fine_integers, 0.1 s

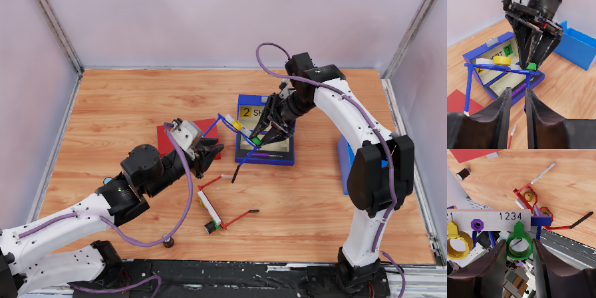R 320 -75 193, 2 61 -79, -28 -76 -59, 29. L 246 31 270, 68 -74 -1, -74 -68 -1, 15. Camera -184 -10 942, 53 3 -85, 3 -100 -2
31976,-7464,19261,-24599,3637,1001,2901,24640,3084,27017,17420,-7756,17286,1492

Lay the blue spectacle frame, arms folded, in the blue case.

30889,-8036,23428,-23404,-1206,-1596,1778,20086,2720,26757,15496,-6724,13315,0
